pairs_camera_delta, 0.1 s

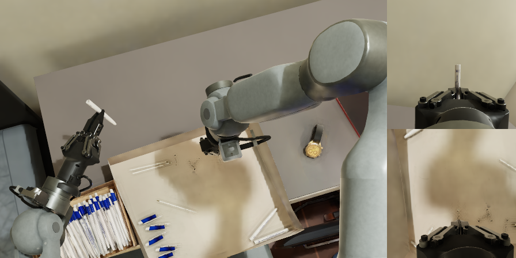R 62 62 1231, 0 31 95, -96 27 -9, 3. L -207 -35 1073, 37 -88 29, 81 16 -56, 9. Camera 1248, 0 -26 -96

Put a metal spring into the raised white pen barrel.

R: position x=-21 y=-18 z=-48 rotation rx=+4.6 ry=-6.8 rz=-4.2 grip=-3 | L: rotation rx=+0.0 ry=-0.1 rz=+0.0 grip=-9
